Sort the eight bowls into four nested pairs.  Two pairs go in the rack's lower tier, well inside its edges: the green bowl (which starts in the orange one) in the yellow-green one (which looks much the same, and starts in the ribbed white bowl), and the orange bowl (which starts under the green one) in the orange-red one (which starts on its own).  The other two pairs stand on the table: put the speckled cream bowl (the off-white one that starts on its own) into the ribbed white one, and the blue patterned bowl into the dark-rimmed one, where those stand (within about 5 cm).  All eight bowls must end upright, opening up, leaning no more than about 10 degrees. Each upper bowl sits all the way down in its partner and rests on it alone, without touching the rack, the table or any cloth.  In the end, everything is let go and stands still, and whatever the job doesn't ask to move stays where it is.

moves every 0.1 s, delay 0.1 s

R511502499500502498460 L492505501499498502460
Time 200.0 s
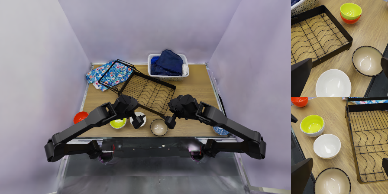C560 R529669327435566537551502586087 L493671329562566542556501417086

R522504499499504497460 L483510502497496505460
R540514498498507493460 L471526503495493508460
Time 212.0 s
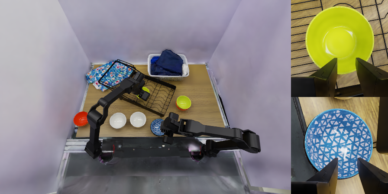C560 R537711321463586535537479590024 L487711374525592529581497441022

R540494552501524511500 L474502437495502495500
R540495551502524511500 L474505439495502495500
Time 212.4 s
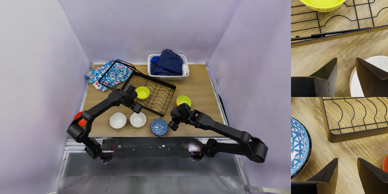C560 R553709341465579550568485572024 L476712349532592522579487440022

R537497548505521509500 L488509470498501498500
R528498536504515506500 L494505486
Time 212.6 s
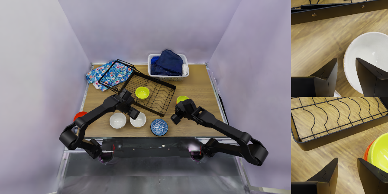C560 R560709351469575558579487559024 L474713343534592520578485439022

R519499524503510504500 L498502495
R508499511501505502500
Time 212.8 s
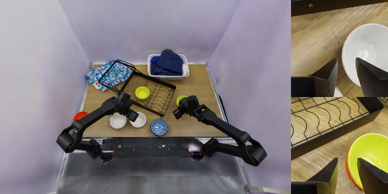C560 R563708355471573561583488554024 L474714341534592520578485439022

R503500504
hold
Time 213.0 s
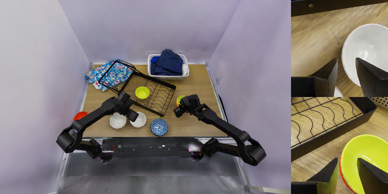C560 R564709357471573562585489552024 L474713341534592520578485439022

hold
hold
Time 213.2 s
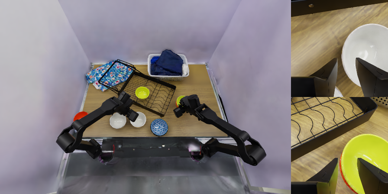C560 R564709357472573562585489552024 L474713341534592520578485439022

hold
R498506502 L501506501
R497513503 L502513501
R496521505500500499500 L504522501499501500500
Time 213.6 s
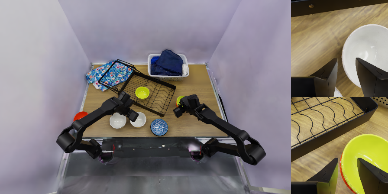C560 R564711358471573562585489552024 L474715342534592521578485439022

R495525507 L504527502
R497521506 L503522502
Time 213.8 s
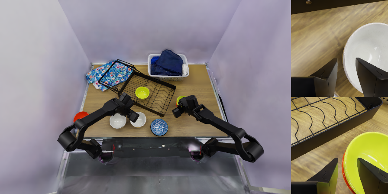C560 R563716359472573562585488552024 L475721342534592520578484439022

R498514504 L502515501
R499506502 L501507500
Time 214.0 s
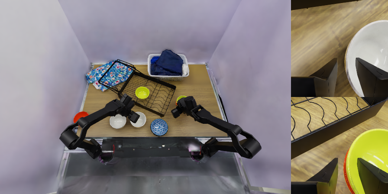C560 R562719360472573562585488552024 L475723342534592520578484439022

R501502501 L501503500
hold
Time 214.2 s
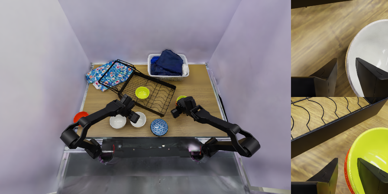C560 R562719360472573562585488552024 L475724342534592520578484439022

hold
hold
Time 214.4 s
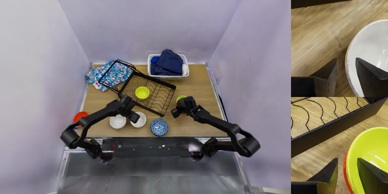C560 R563719360472573562585488552024 L475724342534592520578484439022

hold
R500500500500500500477 L500500500500500500477
R500500500500500500476 L499501500500500500477
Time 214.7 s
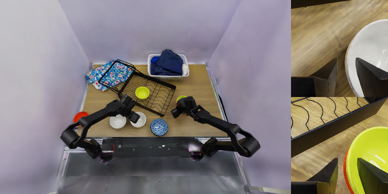C560 R563719360472573562585488552011 L475724342534592520578484439010

R499499500500500500490 L500500500500500500490
hold
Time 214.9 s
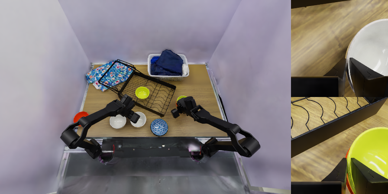C560 R563719360472573562585488552004 L475724342534592520578484439003

hold
hold
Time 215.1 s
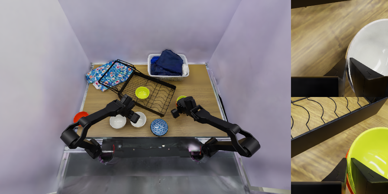C560 R562719360472573562585488552004 L475724342534592520578484439003

R500492500 L500491499
R500485500 L499483499
R499472500 L490471500500498500497
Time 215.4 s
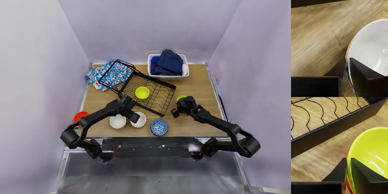C560 R562717360472573562585488552004 L475722342534592519578484439003

R497463500501499500497 L482463500501495500497
R496466500 L480468499501495500497
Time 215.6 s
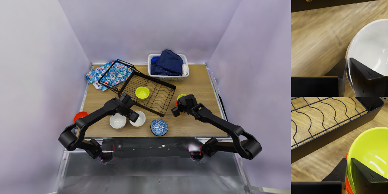C560 R562710360472573562585488552004 L472715342533592520580484442003

R497475501 L484477498500496500497
R499489500 L491489500
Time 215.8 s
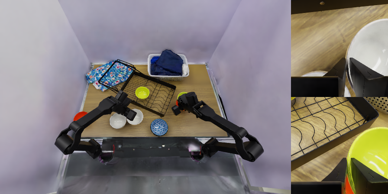C560 R561705360471573562584488553004 L468710342532592521581485444003

R500496500 L497495501
hold
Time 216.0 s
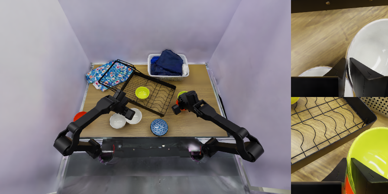C560 R561703360471573562584488553004 L467709342532592522582485445003

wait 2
R489497502500496500497 L495493498500499499497
R477493505499493500497 L490488497500497499497
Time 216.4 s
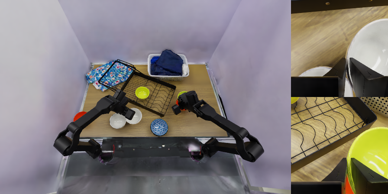C560 R560703361471573562584488553004 L467708341532592522582484445003

R456489510499489499497 L473484494501492500497
R441488513499486499497 L458484492501487501497
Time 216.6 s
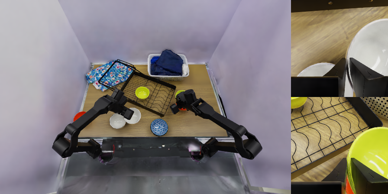C560 R552701362467574559580488559004 L463705340532592523584484448003

R431489514499484500497 L449491490501483501497
R430491514499484500497 L448497489501482501497
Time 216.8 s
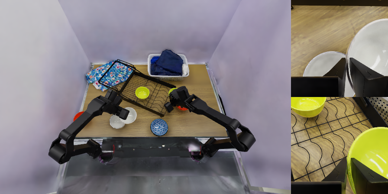C560 R539699365461574555572488568004 L453702338528592528589485458003

R430493515499486499497 L460501491500485501497
R430494515499487499497 L473501494500489501497
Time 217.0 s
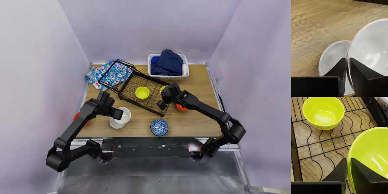C560 R525698368456575549565489575004 L444702336524592531594486468003

R431499515499488499497 L488500497500495500497
R433501514500489499497 L496500499
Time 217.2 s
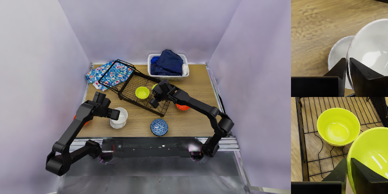C560 R511698371452575545558489580004 L441703335522592532595486473003

R449503511500492499497
R465505508500495500497
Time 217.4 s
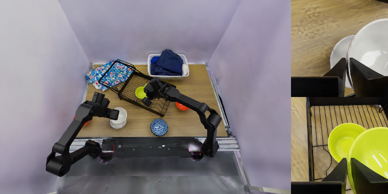C560 R499699373450576542553488584004 L441703335523592532595486473003

R484504504
R495502502
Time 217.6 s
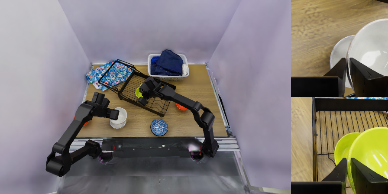C560 R495700374450576541552489585004 L441703335523592532595486473003

hold
hold
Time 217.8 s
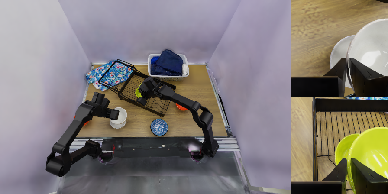C560 R495700374449576541551489585004 L441703335523592532595486473003

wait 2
R493502501 L497507500
R486505502500499499497 L494513499
R480512503 L489524499500500501497
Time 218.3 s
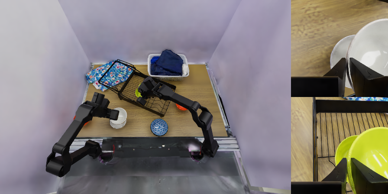C560 R492701375449576540551489586004 L440705335523592532595486473003

R478519503501498499497 L487531498
R486524503 L491530499
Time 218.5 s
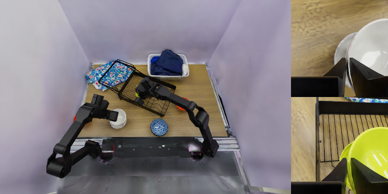C560 R489703375449576540550488586004 L438709335522592532595486473003

R495526501 L497525500
R500519501 L501517501
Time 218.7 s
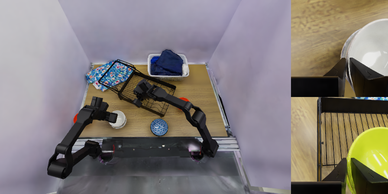C560 R487710375449576540549488586004 L436716335522592532595487472003

R500513501 L500513500
R501506500 L500506500
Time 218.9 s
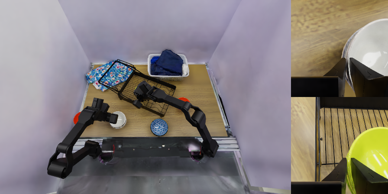C560 R487712375449576540549488586004 L437718335522592532595487472003

L500502500
hold
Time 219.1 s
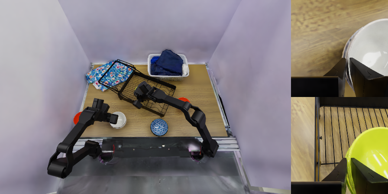C560 R487713375449577540549488586004 L437719335522592532595487472003

hold
hold
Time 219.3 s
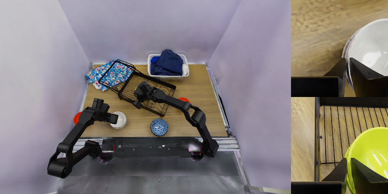C560 R487713375449576540549488586004 L437719335522592532595487472003

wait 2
R500500501500501500521 L500500500501501500521
R499500500500500500521 L500500500501501500521
R500501500500500499518 L500501500500500500518
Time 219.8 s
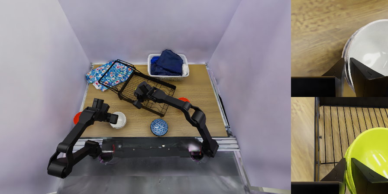C560 R487713375449576540550487586027 L437719335523592533595486472026

hold
hold
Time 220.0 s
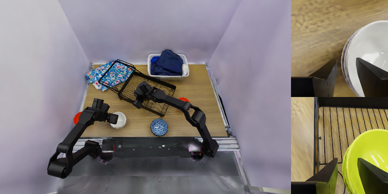C560 R487713375450576540549487586024 L437719335523592532595486472023

hold
hold
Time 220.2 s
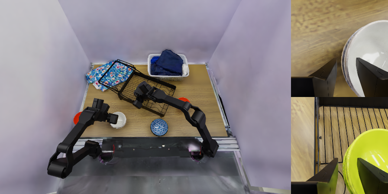C560 R487713375450577540549487586024 L437719335523592532595486472023

R505491498 L497491499500499501500
R508482496499501500500 L494482497
R530480495497503499500 L475482500506490505500
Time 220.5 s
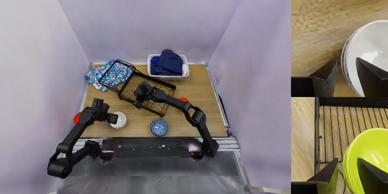C560 R488710374450577540549487586024 L436716334522592532595487473023

R549482496495504498500 L457488503511480509500
R564494497493506496500 L443498506513473512500
